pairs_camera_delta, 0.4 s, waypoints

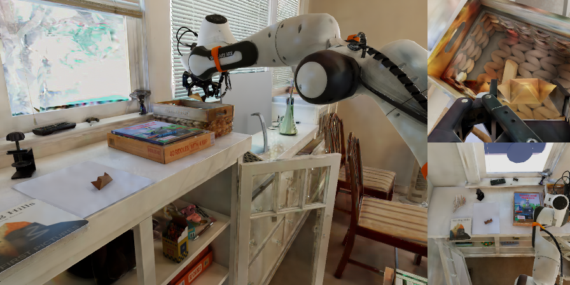R -68 -187 1120, -22 56 80, 94 34 2, 62. Camera 303, 0 -96 -29

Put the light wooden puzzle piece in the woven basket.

position x=-10 y=+26 z=+58 rotation rx=+6.3 ry=-2.0 rz=+3.4 grip=-40
